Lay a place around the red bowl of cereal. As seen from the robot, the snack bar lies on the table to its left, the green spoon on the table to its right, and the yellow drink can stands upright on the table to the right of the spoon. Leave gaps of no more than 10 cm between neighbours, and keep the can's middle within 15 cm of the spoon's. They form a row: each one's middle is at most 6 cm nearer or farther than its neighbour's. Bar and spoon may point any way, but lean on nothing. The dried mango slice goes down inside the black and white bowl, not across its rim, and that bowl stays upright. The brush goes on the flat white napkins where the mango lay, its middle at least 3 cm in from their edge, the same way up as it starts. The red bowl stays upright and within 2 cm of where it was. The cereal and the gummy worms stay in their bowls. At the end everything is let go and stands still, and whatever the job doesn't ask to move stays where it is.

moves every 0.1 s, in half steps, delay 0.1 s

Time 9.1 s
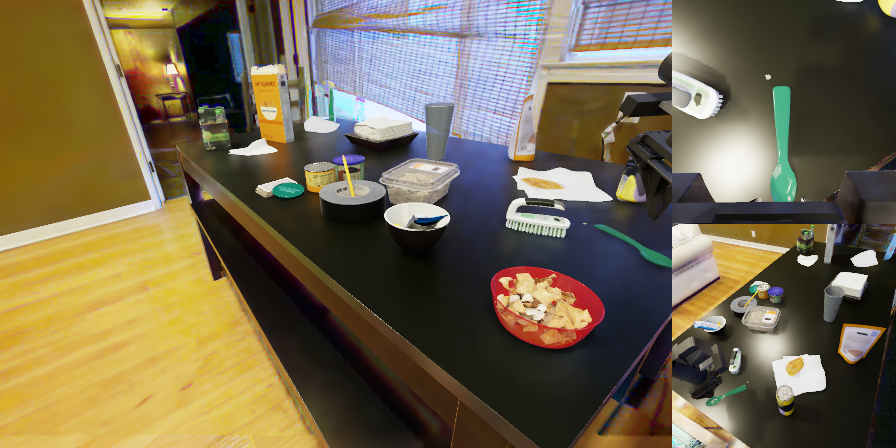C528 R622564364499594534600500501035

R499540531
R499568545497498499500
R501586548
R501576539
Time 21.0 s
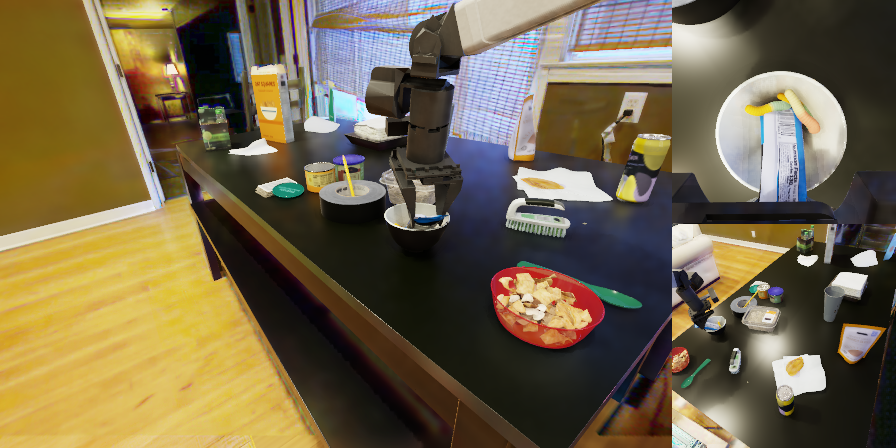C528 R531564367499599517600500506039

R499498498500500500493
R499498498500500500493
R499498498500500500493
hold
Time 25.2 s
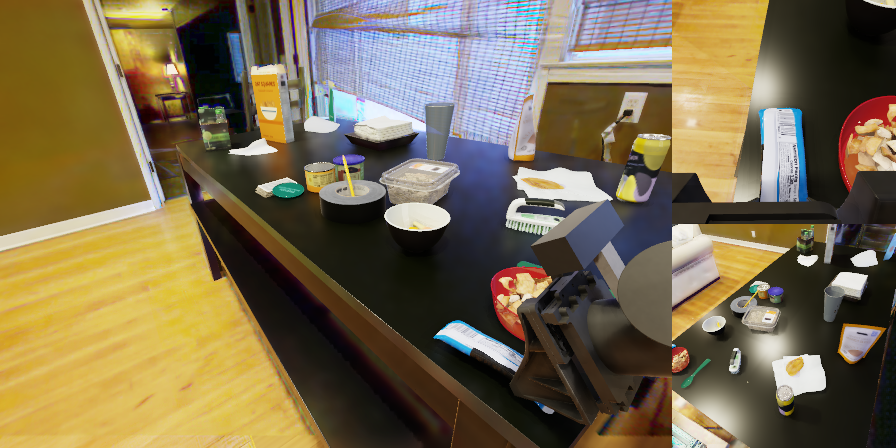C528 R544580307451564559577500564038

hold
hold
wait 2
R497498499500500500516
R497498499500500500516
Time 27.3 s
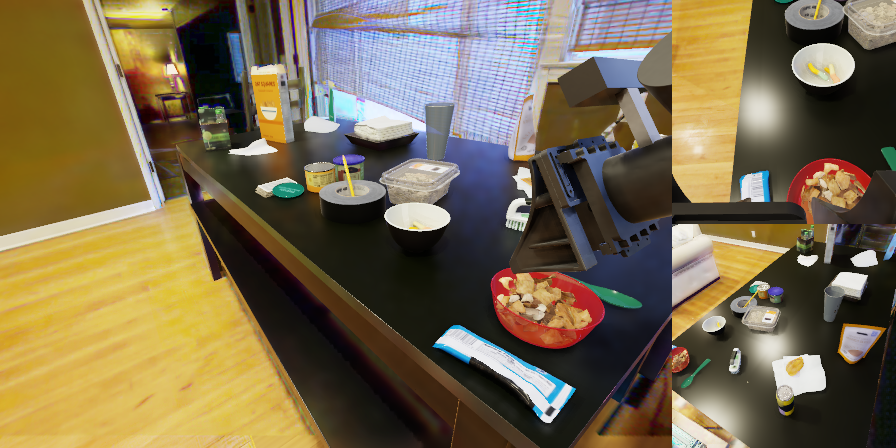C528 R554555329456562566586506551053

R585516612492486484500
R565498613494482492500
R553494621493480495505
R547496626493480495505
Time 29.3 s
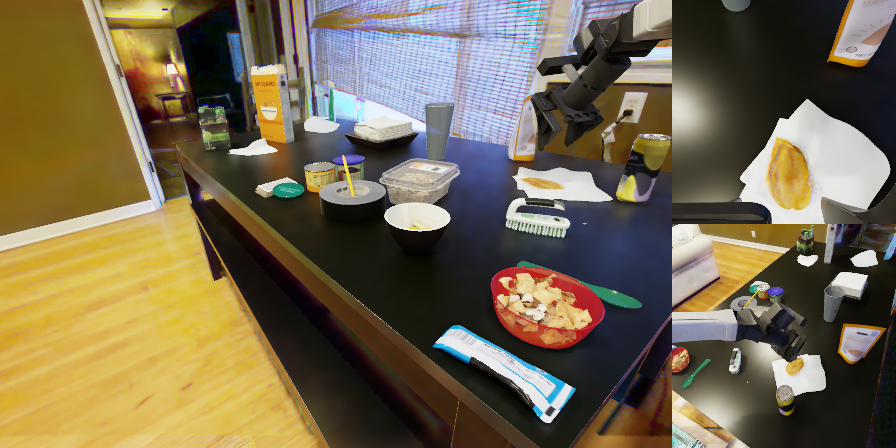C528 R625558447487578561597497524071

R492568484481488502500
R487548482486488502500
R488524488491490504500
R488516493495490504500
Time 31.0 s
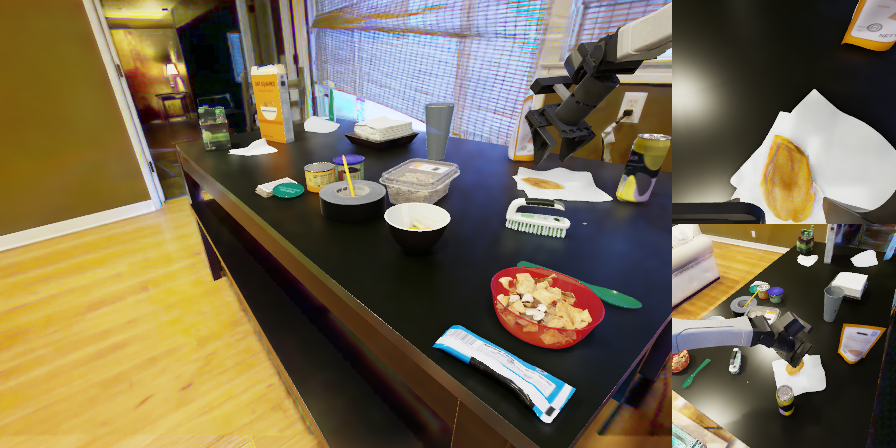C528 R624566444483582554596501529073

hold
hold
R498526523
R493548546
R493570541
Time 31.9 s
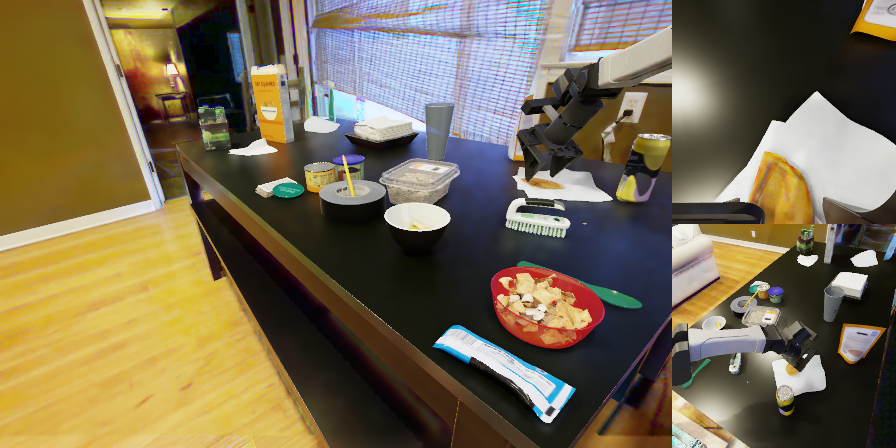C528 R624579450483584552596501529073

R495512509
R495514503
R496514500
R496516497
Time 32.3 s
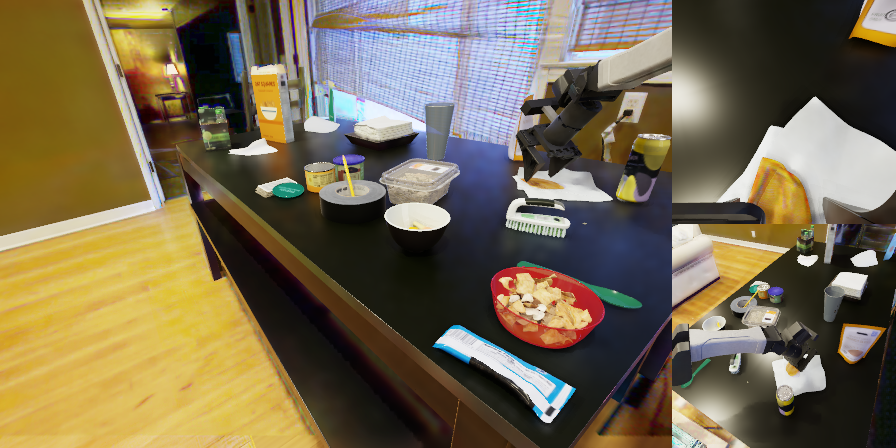C528 R624579451483582554596500529073

R496516495
R496514495
R495506498
R496500502500502500493
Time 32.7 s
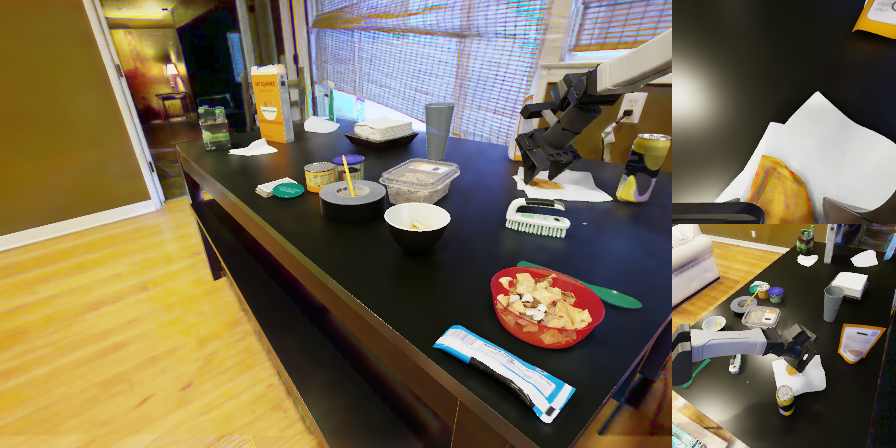C528 R624581451483582554596501529073

R496500502500502500493
R497500499500502500487
R500500500500502500487
R504500498500502500487
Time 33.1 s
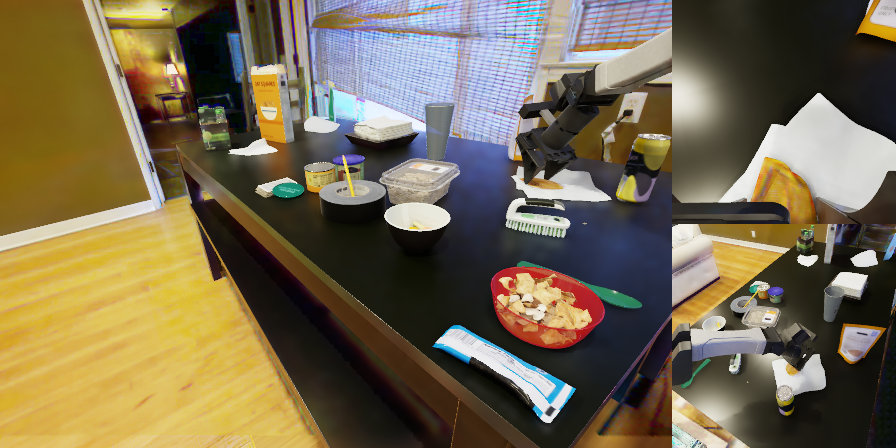C528 R622581451483582555596501529054

R505500496497502499487
R503500496497500499493
R505500497497500499487
R505498497499500498493
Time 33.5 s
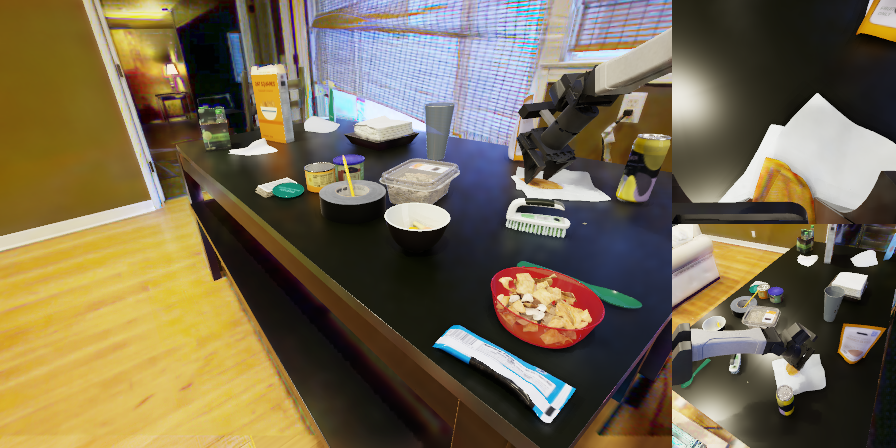C528 R622581451483582555596501529052

R505498497499500498493
R505500497499500498493
R505500497
R503500496
hold
R503500496
R503500496
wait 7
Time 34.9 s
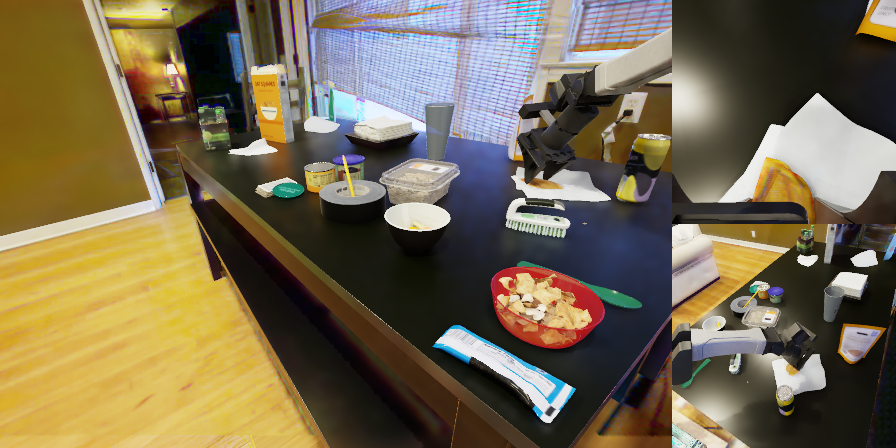C528 R622581451483582555596501529052

R503454501502500499490
R503410505504500500490
R480390492507502501490
R456374486510502502490
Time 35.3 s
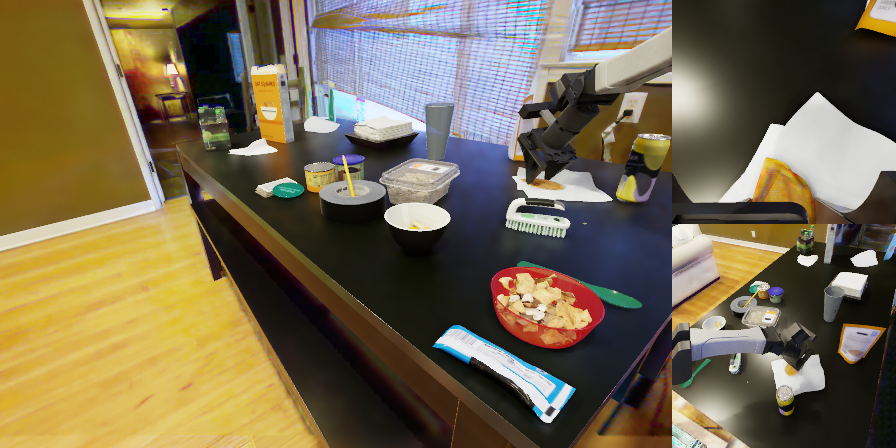C528 R623580449484584551596501528052

R415372472525502506490
R378382463536500510490
R354400455542500513490
R350406474551500518490
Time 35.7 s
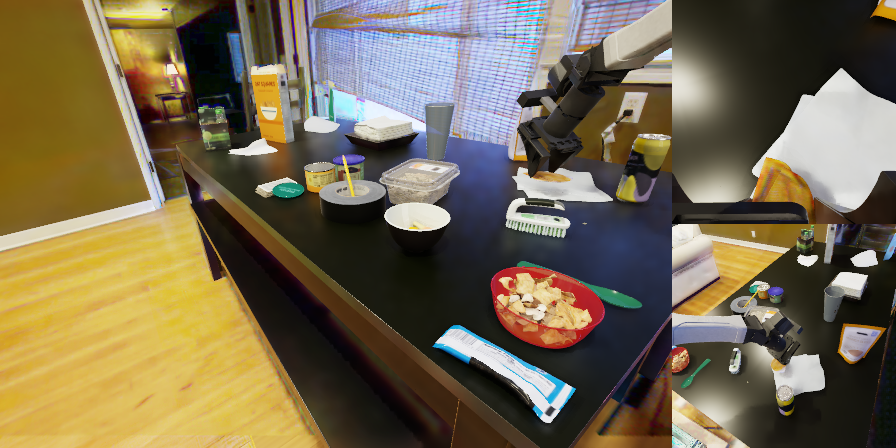C528 R610571433485585551596499529052

R356402487556504520490
R365396491557508522490
R365390491558510523490
R361388487557508526490
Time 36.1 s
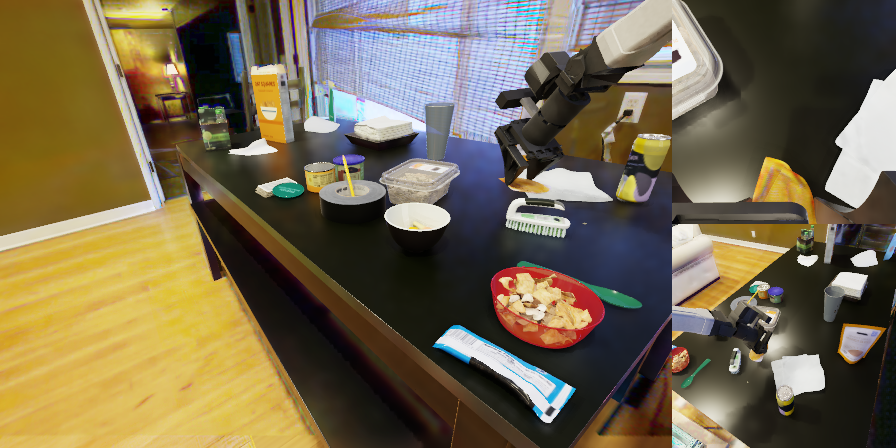C528 R590568419483578560595497531052

R357390480555508527490
R357394475551508529490
R357396471550508529490
R359398465546510531490
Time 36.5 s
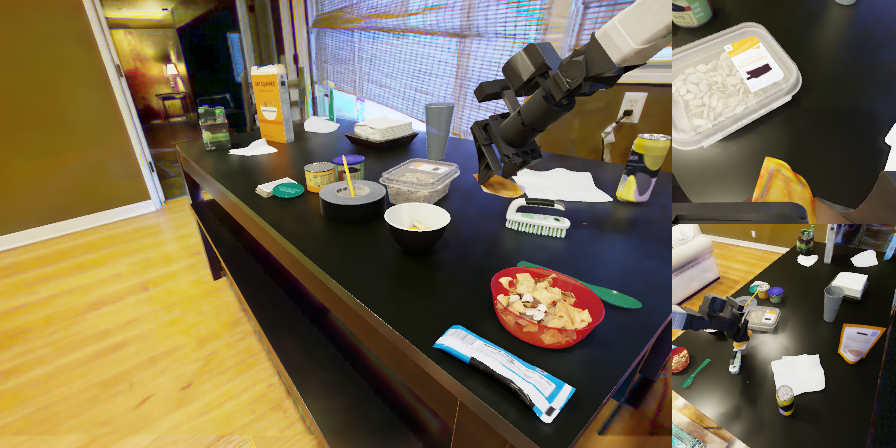C528 R572562408480568570595495532052

R361398460544510532490
R359400456542510533490
R355412456541510529490
R352424455537510527490
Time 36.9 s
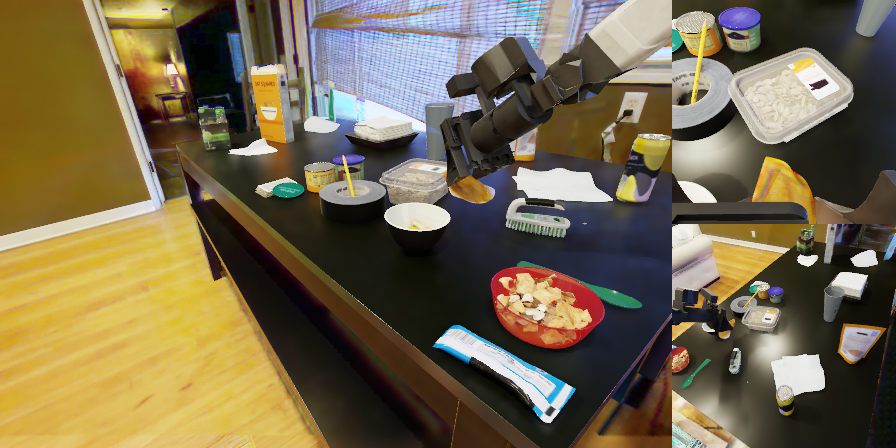C528 R549556394476555580594494532052

R363440459534508526490
R373458466530508526490
R411486490523508525490
R439502507516508524490
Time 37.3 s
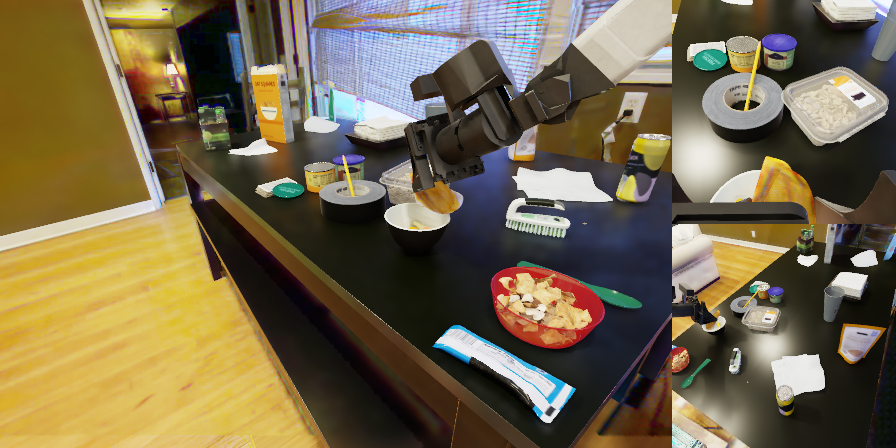C528 R533556383475545586594490533052

R457492521511508523490
R467482523511506523490
R465474519509502523490
R464474517508500521490
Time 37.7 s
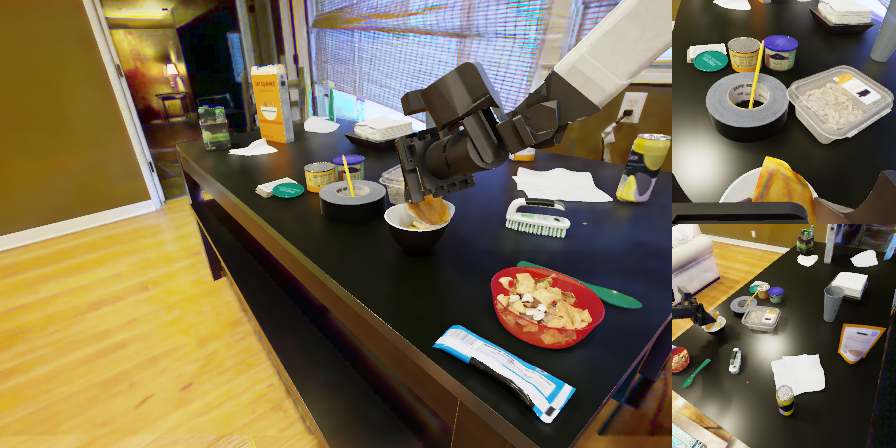C528 R532557384477542588595491529052

R467478514505500520490
R467480514504500518490
R469496510503500516490
R475510508504498513490
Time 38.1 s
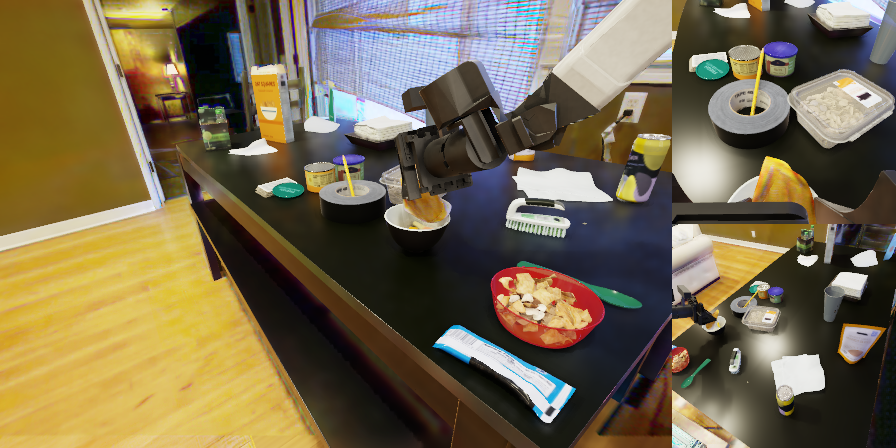C528 R530557384476540589596495529052

R481520502503498510490
R487528500502498508490
R494532496
R499536494
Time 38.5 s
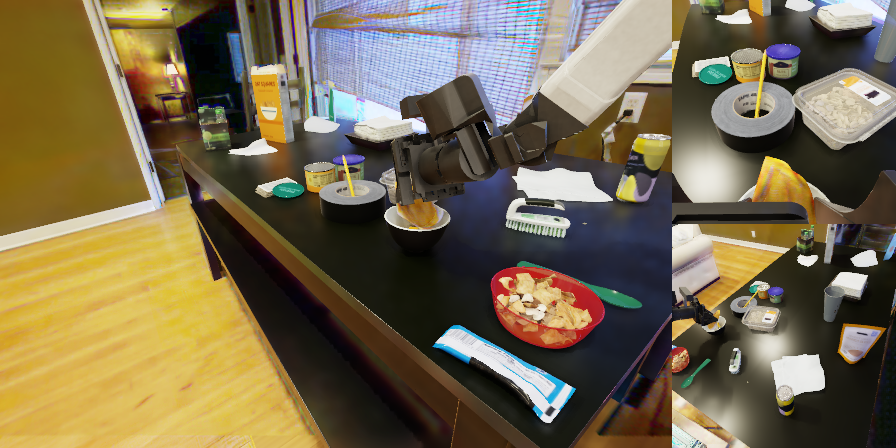C528 R528560386475537589596498528052

R503534492
R503530492
R503528492
R503528492
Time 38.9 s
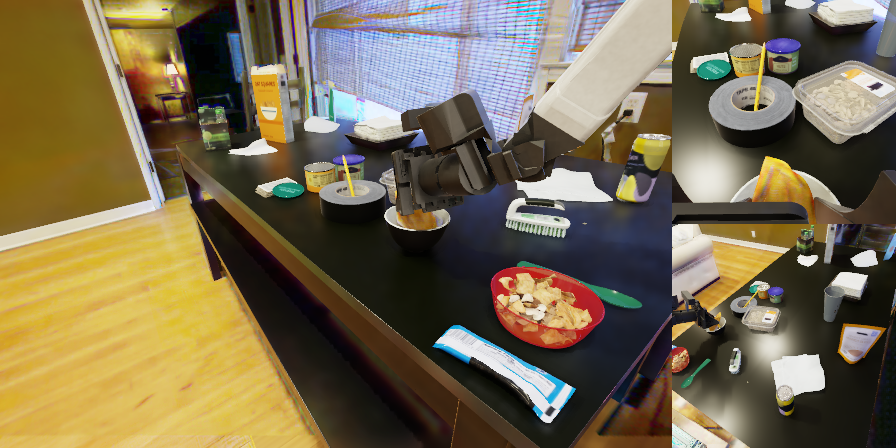C528 R529564385474537589596499528052

R503522492
R503518492
R503512492
R505512491
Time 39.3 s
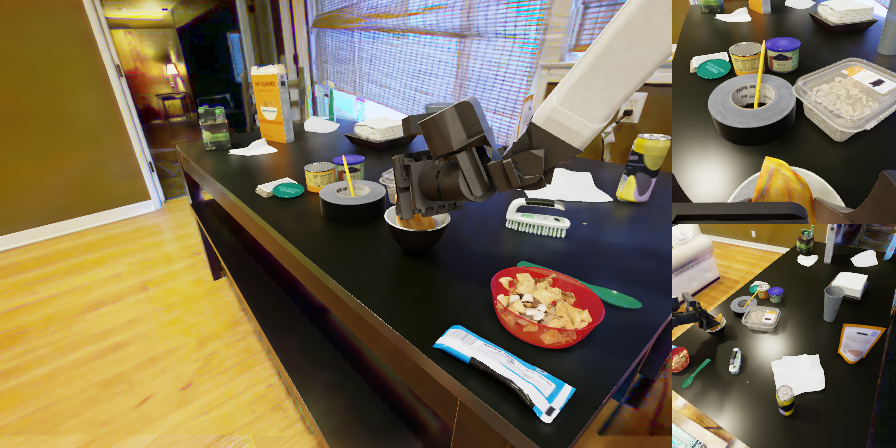C528 R529566385474536590596499528052

R505514491
R505514491
R503512492
R503512492
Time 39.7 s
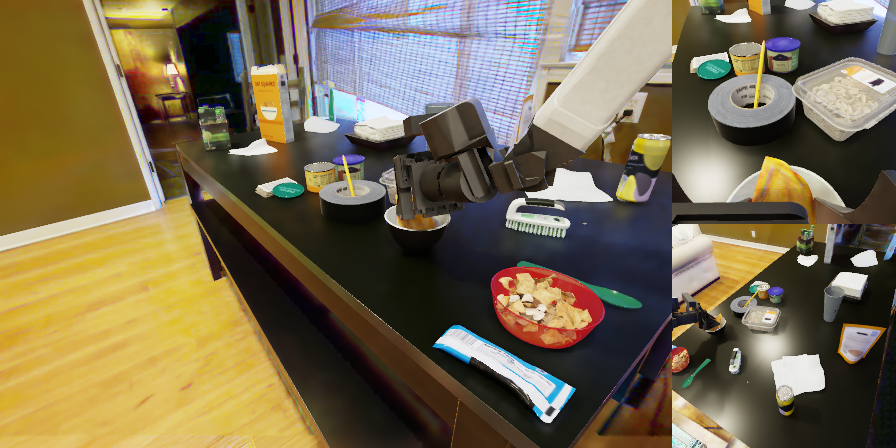C528 R529566385474536590596500528052

R501510493
R502510495
R500508496
R501506497
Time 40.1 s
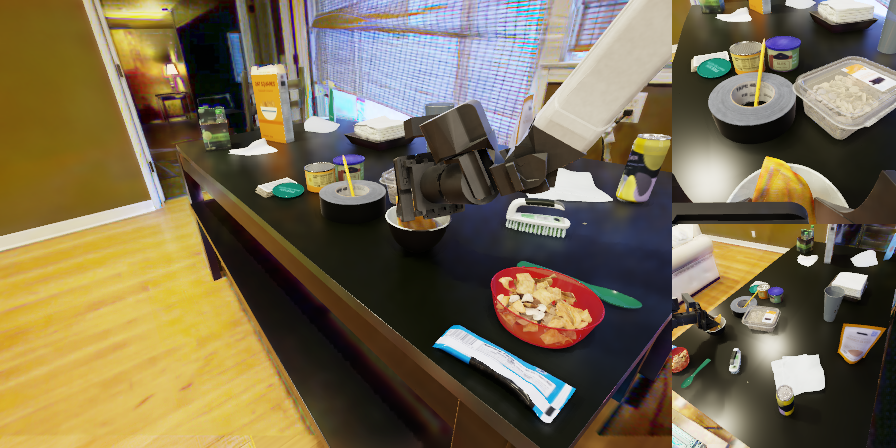C528 R529567385474537589596499528052

R501506497
R501506497
R501506497
R501504497
R501504497
R501504497
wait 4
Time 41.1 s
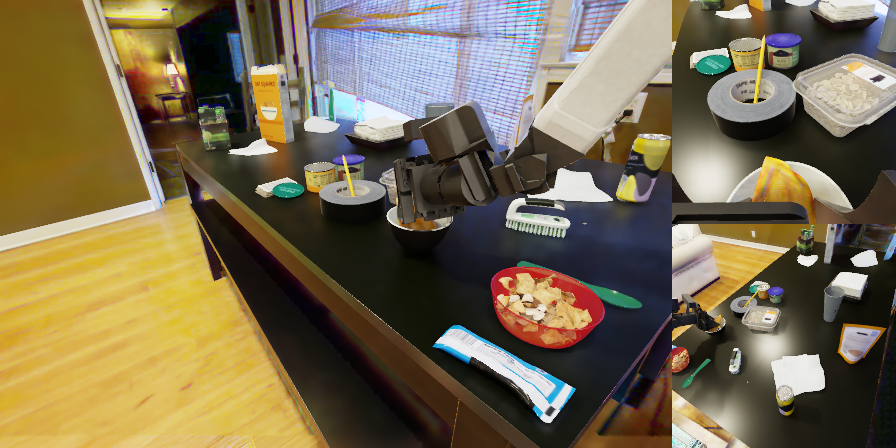C528 R529567384474537589596499528052

hold
hold
R500498500500500500517
R500498500500500500517
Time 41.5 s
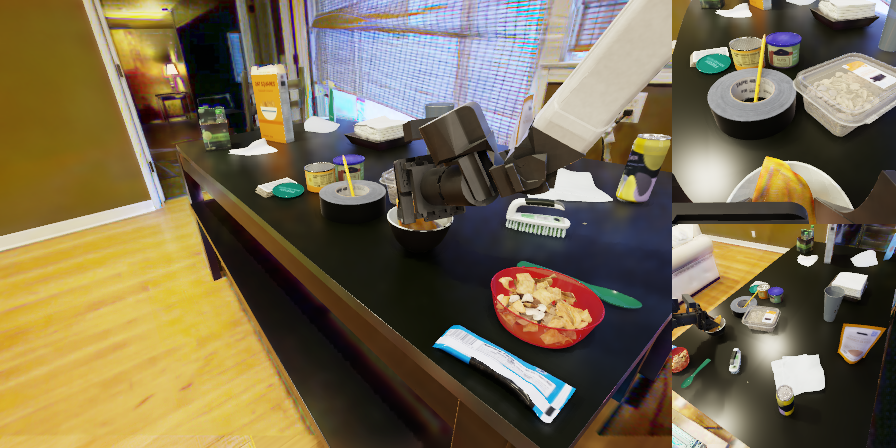C528 R529567384474538589596499529054

R500498500500500500514
R497496504
R497494504
R496494502
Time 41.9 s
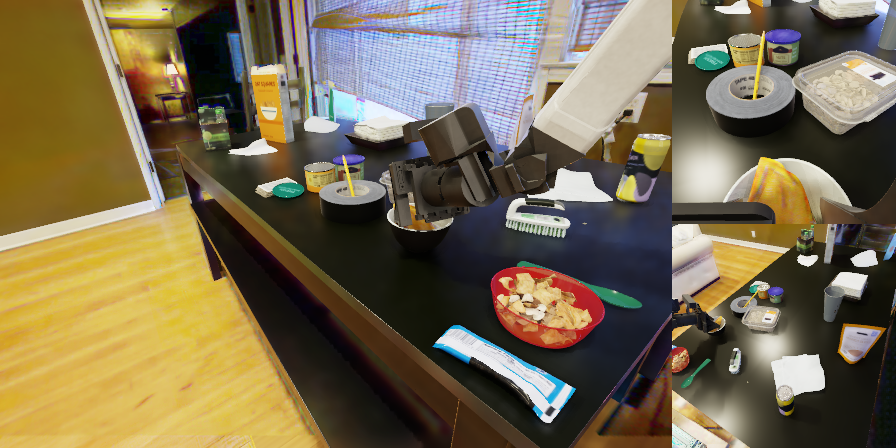C528 R530568384475539589596498529068

R496494502
R492458506504500505500
R486420509506500508500
R495394513505498506500
R499366521506494508500
R553382519495478503500
R610420512484462494500
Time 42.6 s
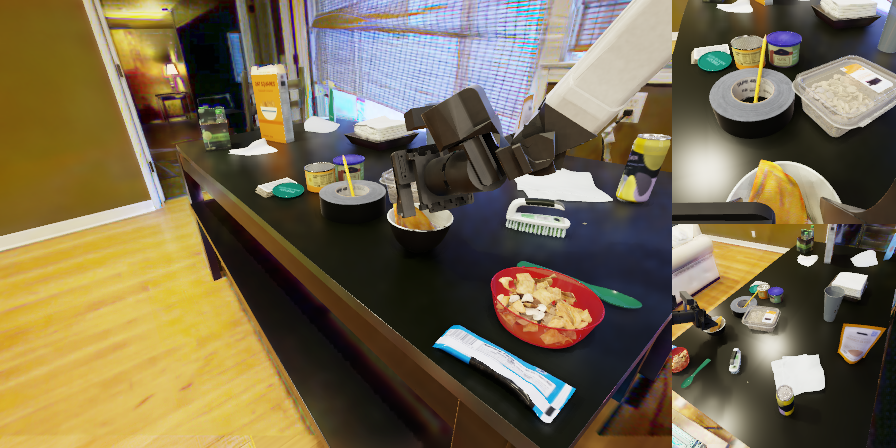C528 R530559383471540587594499533068

R662454509475450485500
R674482501470442479500
R647468501474430477500
R623444498480422481500
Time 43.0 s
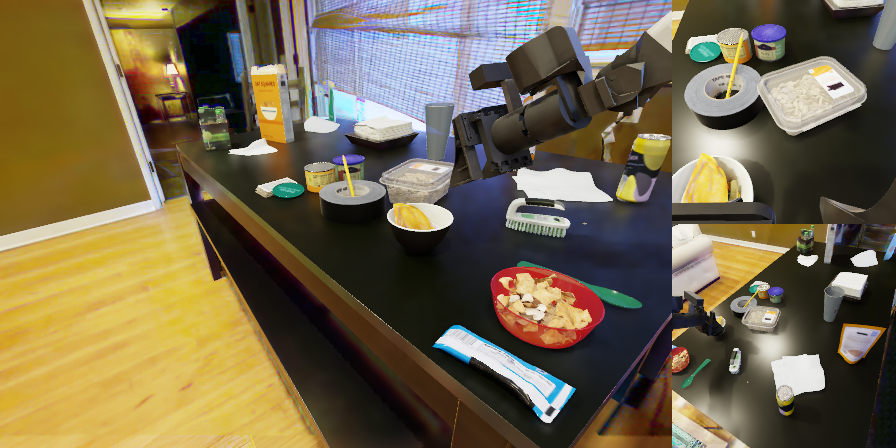C528 R557554388462553576590500545068

R624446491482416480494
R629452487482416477494
R631476482481416474495
R634502474476416469500
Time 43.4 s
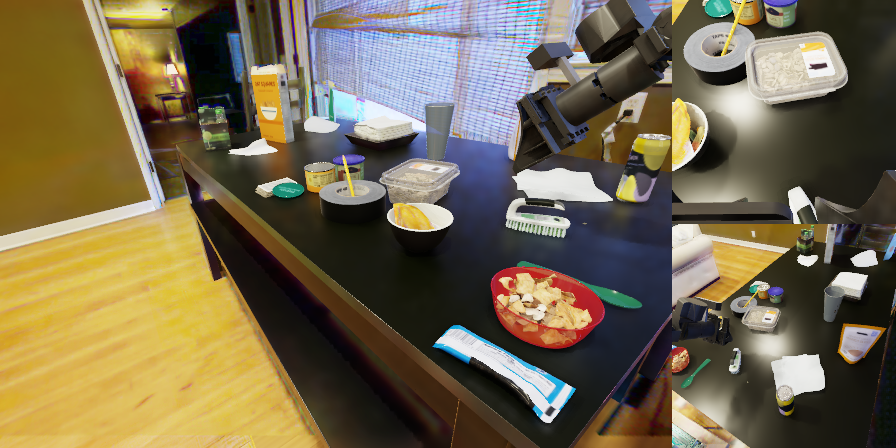C528 R586549391448568552570499571062

R591536468480432476491
R553564463483448484500
R519548460491464491500
R500518478498476496500
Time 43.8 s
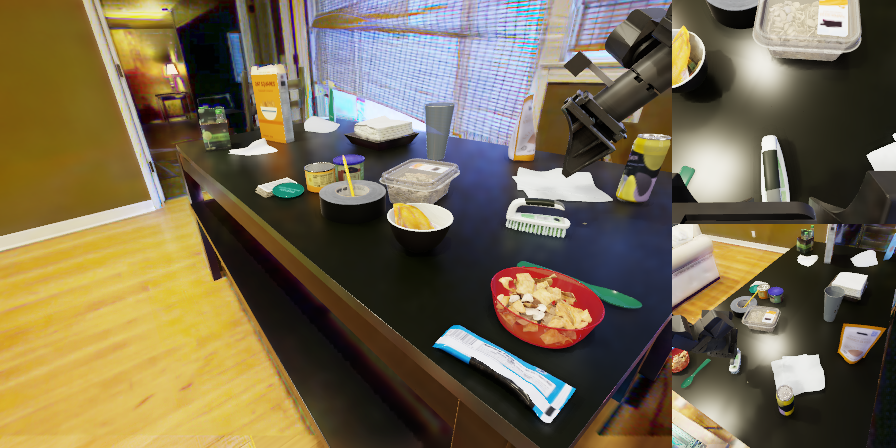C528 R598555389444577531551503586052

R501500493504486498500
R503496501506490499500
R504494503506494499500
R504496503504494500500
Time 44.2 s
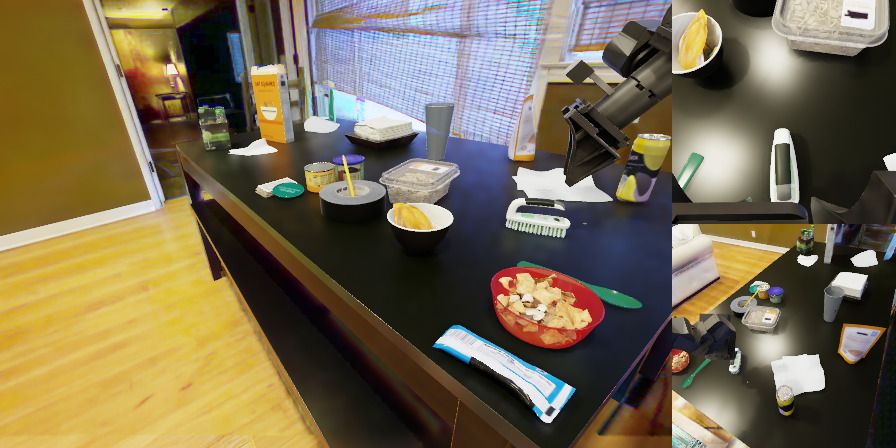C528 R598556387443577528547502588052

R501496502
hold
R501496502
R501496502
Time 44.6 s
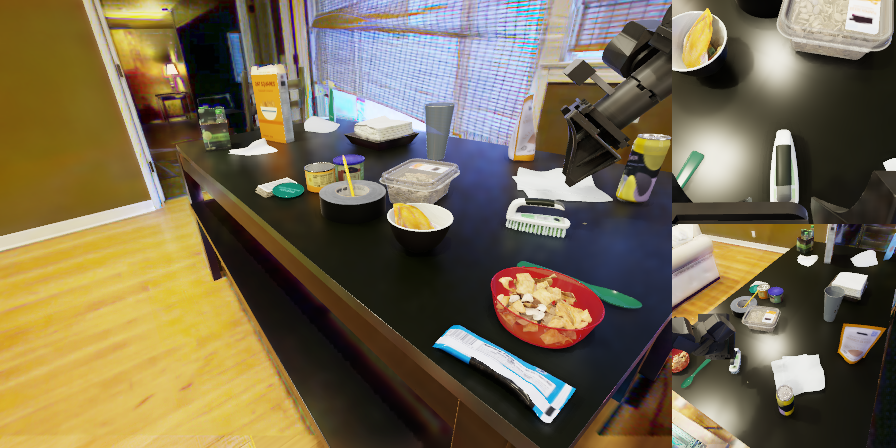C528 R598556387442577527544501590052

R501496502
R501496502
R502496504
R484512512
R466528521
R454552529
R445568538504504500500
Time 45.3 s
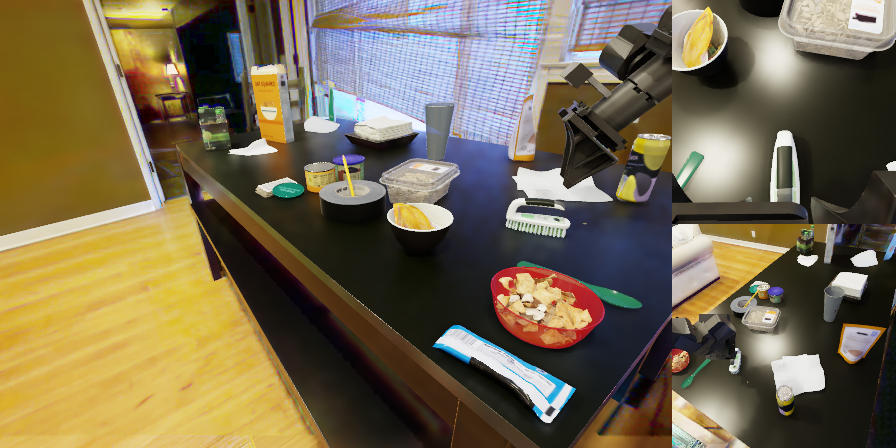C528 R596558388442577526544503590052

R464564535506506499500
R485556529508508498500
R500544524507510497500
R502536523507510497500
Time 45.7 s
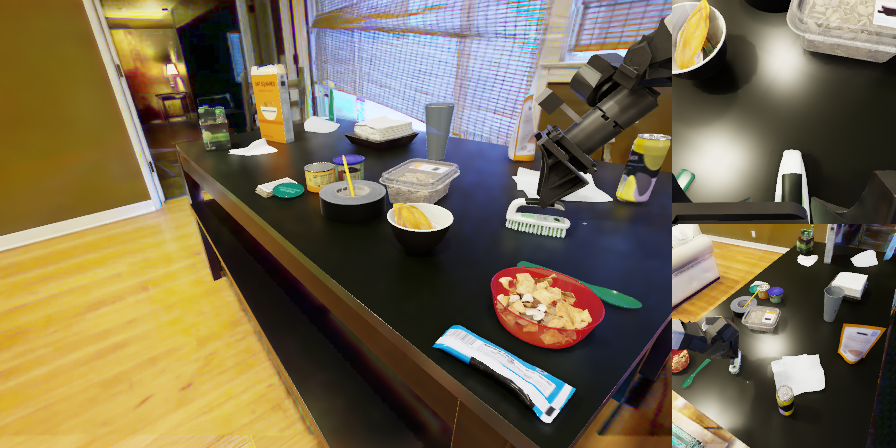C528 R590568389440576524542504591052

R505526520506510495500
R506520517506508495500
R505514515505508496500
R506514513502508495500
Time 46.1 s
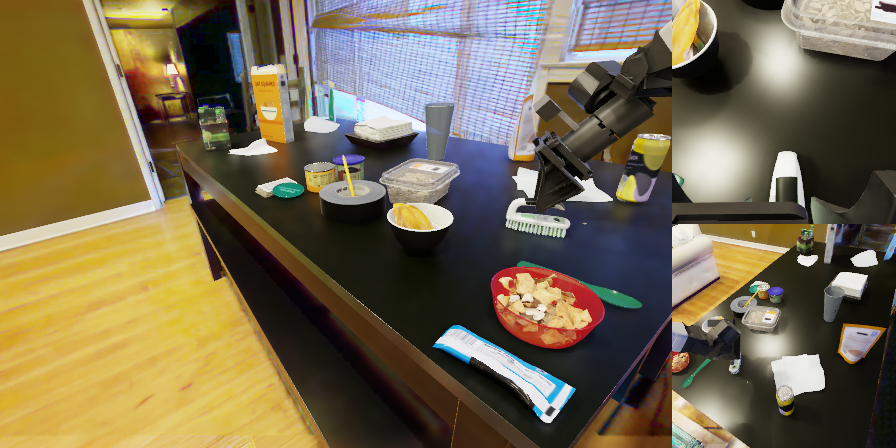C528 R590569391440576526542502591052

R505514511502508495500
R506514508502508495500
R503512507503506496492
R502508504501504497492
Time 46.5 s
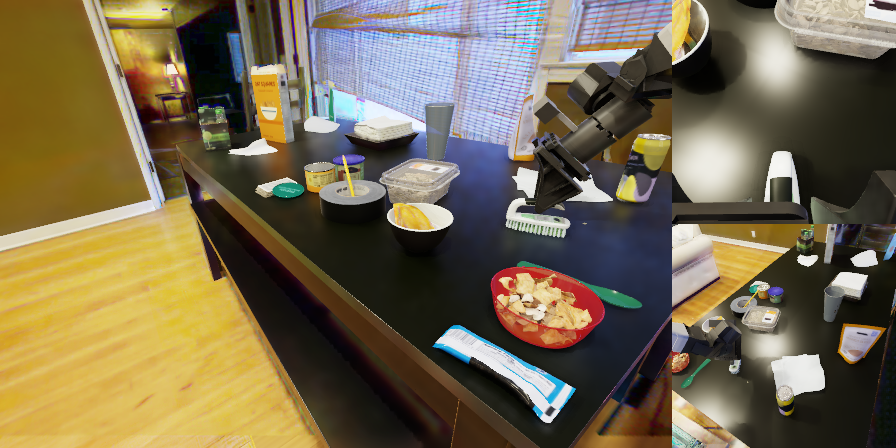C528 R590571392442576528545501589046

R499504503499502498483
R498500501500500500483
R497500499500500500483
R498498501500500500488
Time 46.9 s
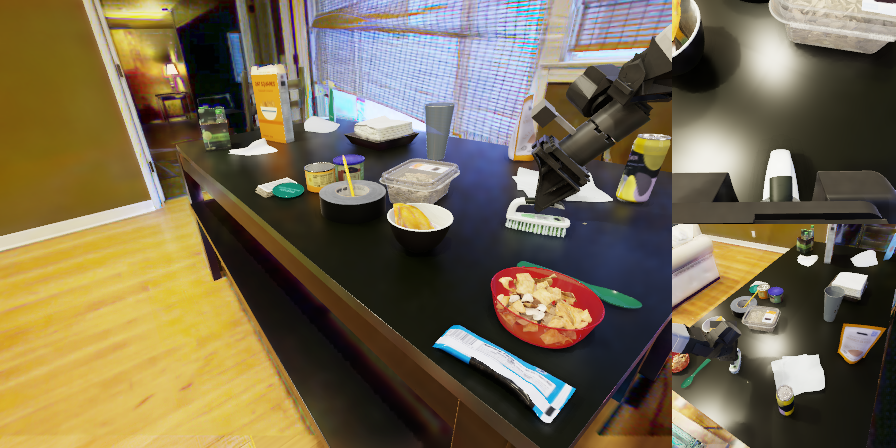C528 R590571392443577529546500589023

R500498500500500500486
R500498500500498500490
R500498500500498500490
R500498500500498500495
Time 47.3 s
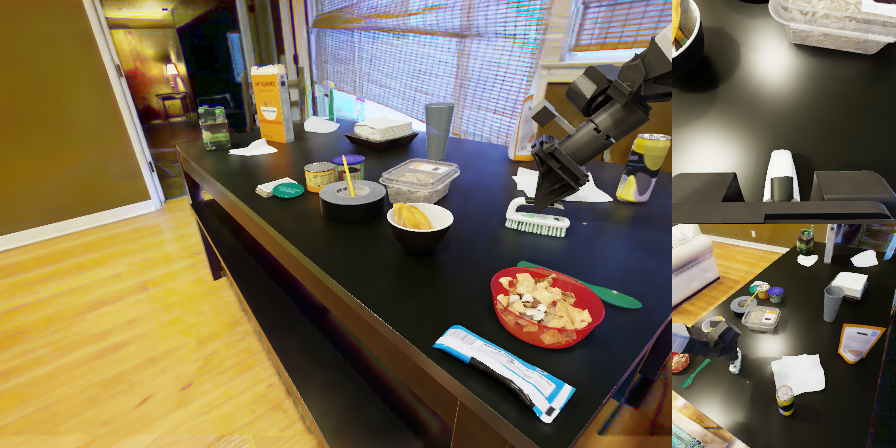C528 R590571392443577529546500589014

R500498500500500500495
R500498500500500500495
hold
hold
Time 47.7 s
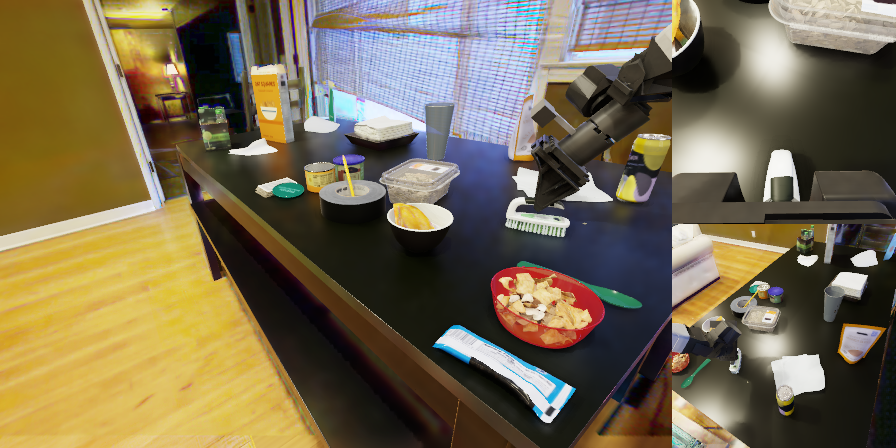C528 R590571392443577529546500589013

hold
R507450510503502501490
R517402521507506501490
R545406552502518499490
R569420584499528498490
R594446612499538498490
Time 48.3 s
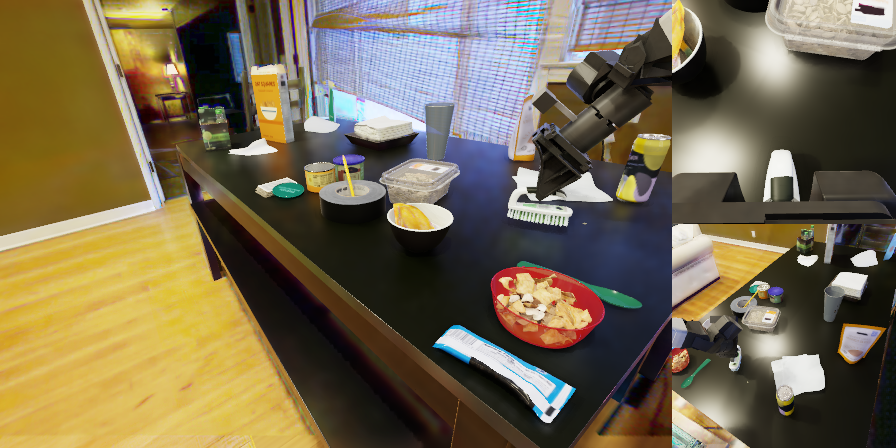C528 R593562398444577532550500587013

R605482614493542499490
R604508601487542500490
R598508597487540500490
R595494605491540500490
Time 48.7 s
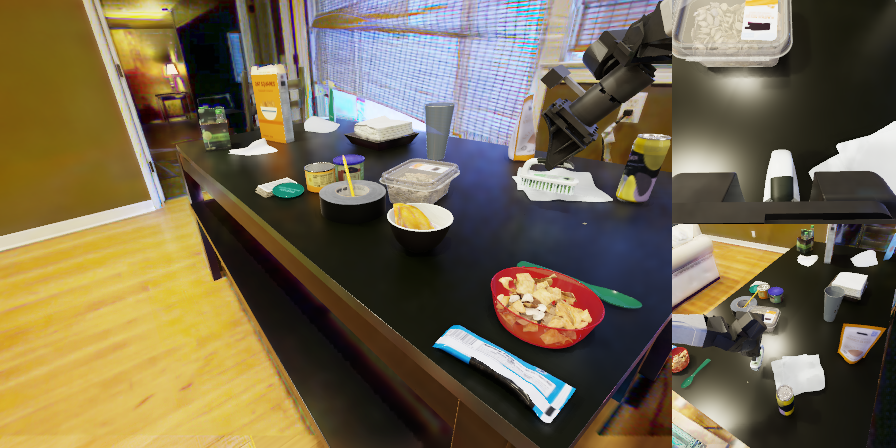C528 R607560416452577542565499576013

R596484612496540500490
R596482613496542502490
R598488608495542503490
R582512583495536503490
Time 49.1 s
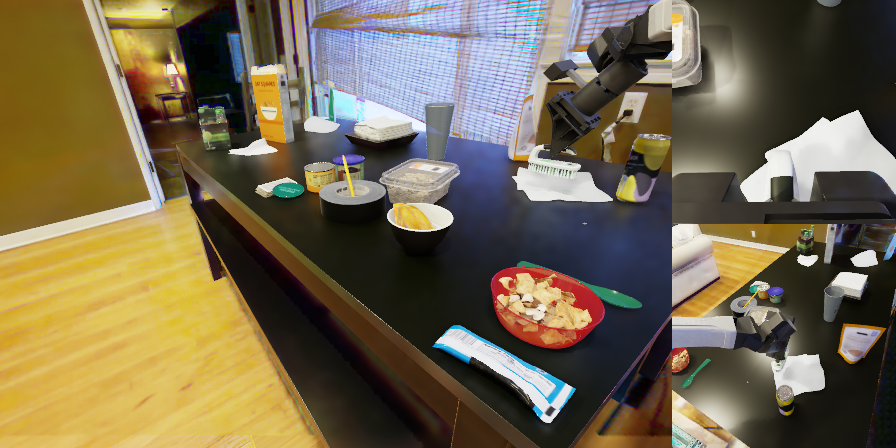C528 R621558438461576551578498563013

R564534556495528503490
R535556512488518503490
R516566497488512503490
R495548494493502503490
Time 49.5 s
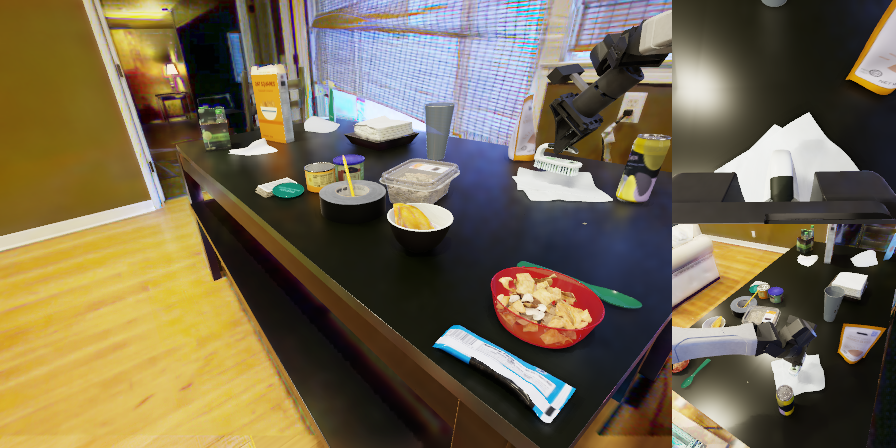C528 R630564447467577555585499553013

R481534498499496503490
R484528503
R491528504
R492520506
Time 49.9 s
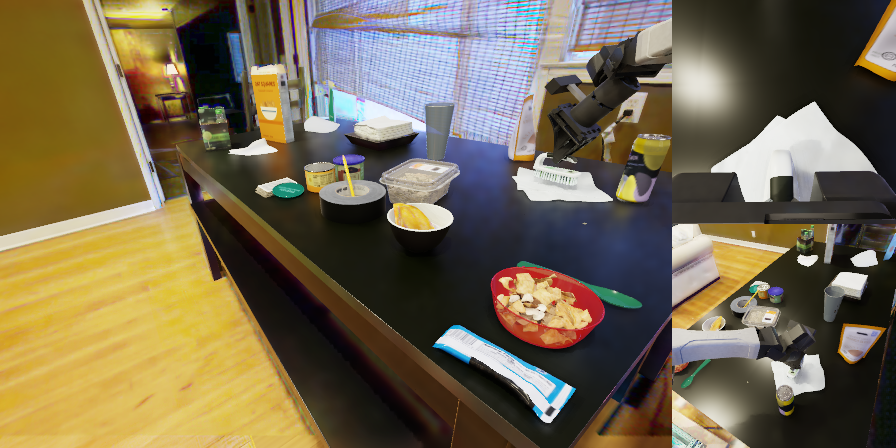C528 R630568446467578553585501553013

R493512508
R493510508
R494510505
R494512505
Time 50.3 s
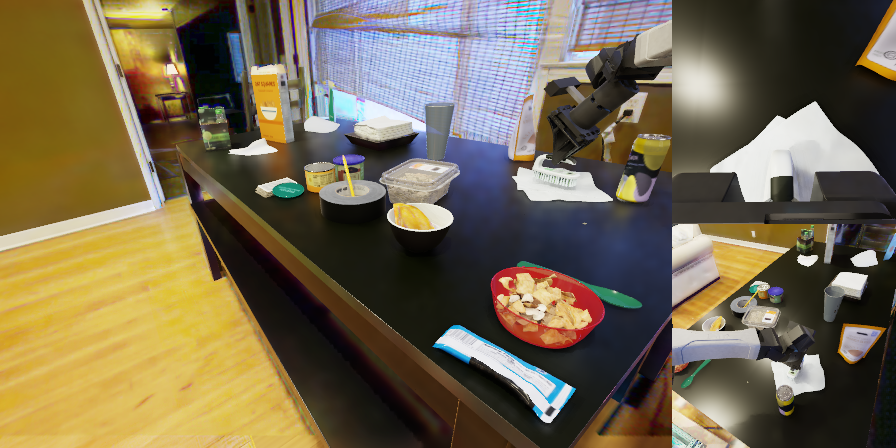C528 R630568447467578554585500553013

R493512503
R493512503
R494510501
R495508498
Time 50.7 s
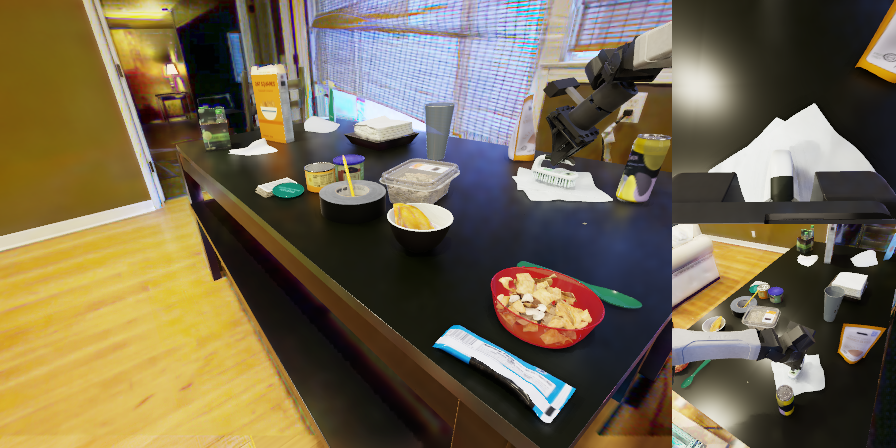C528 R629569447467577554585499553013

R495502498
hold
R498494501
R499494503
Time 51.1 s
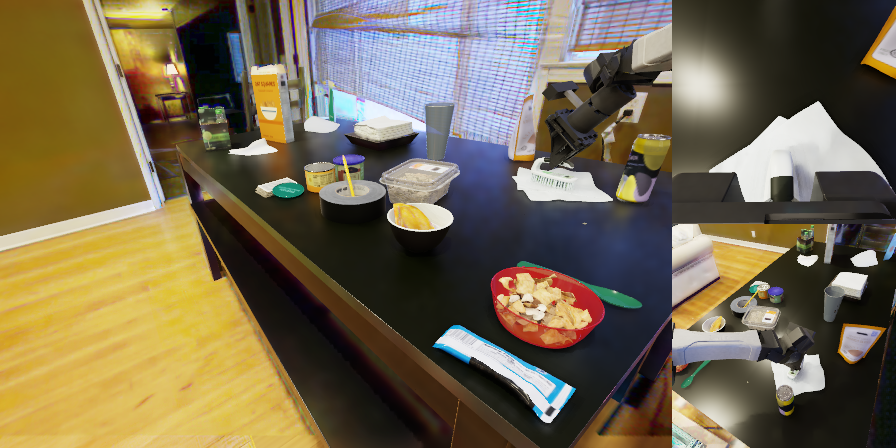C528 R629570447466577554585501553013

R501494502
R501496502
R501496502
R501496502
R501496502
R501496502
R501496502500500500534
R501496502500500500534
